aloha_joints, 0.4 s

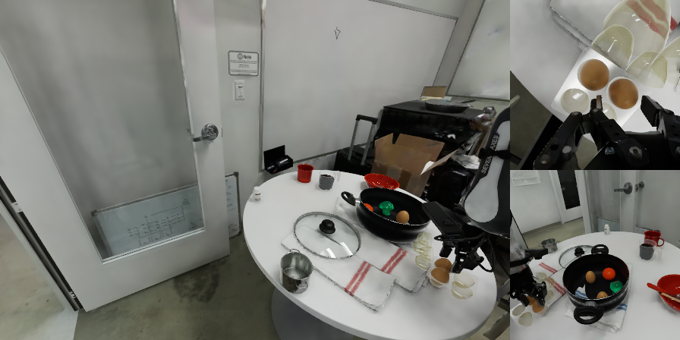R joints -13 50 15 -148 36 200 105, 328 -23 59, -1 1 -100, 62 -79 -1, 51. Camera 334 707 582, 72 -53 -45, -59 -81 1
[-0.235, 0.876, 0.261, -2.578, 0.621, 3.486, 1.831, 0.61]

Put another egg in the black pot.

[-0.248, 0.929, 0.257, -2.542, 0.607, 3.513, 1.831, 0.61]
